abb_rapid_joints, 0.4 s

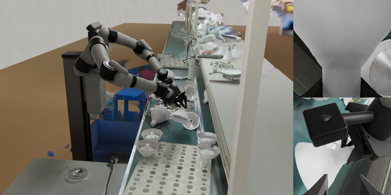R joints -54 54 -62 -88 -10 -41 -27, 470 -87 266, 18 79 -59, 54 42 73, 29. L joints -66 26 -85 -83 -27 13 -32, 542 7 175, 50 -23 -83, -51 70 -50, 31. Camera 482 -1755 879, -9 93 -34, 100 10 0
T_ROB_R: MoveAbsJ [-54.2,53.8,-62.4,-87.6,-9.9,-41.2,-27.4], vmax, fine, tool0;
T_ROB_R: g_MoveTo 28.9;
T_ROB_L: MoveAbsJ [-66.2,25.6,-84.7,-82.8,-26.7,13.1,-32.5], vmax, fine, tool0;
T_ROB_L: g_MoveTo 30.9;

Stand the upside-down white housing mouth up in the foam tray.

T_ROB_R: MoveAbsJ [-53.4,47.3,-57.6,-79.9,-12.5,-48.2,-29.9], vmax, fine, tool0;
T_ROB_R: g_MoveTo 30.2;
T_ROB_L: MoveAbsJ [-60.6,34.6,-78.4,-85.3,-17.7,2.4,-23.3], vmax, fine, tool0;
T_ROB_L: g_MoveTo 0.0;
